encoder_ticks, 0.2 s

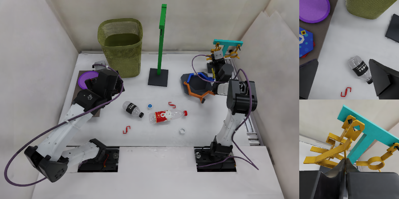R joints -8 115 56 66 -5 -30, 551 -385 175, 99 -5 11, -10 -86 50, 3. L joints -33 58 65 -48 -37 -36, 271 236 263, 83 18 -53, 29 -95 12, 90. Camera -190 44 943, 50 -1 -87, -1 -100 0
1953,3351,2687,2798,1988,1711,3,1673,2704,2786,1507,1624,1644,90

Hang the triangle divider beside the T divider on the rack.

1953,3362,2688,2783,1988,1709,0,1673,2704,2786,1507,1624,1644,90
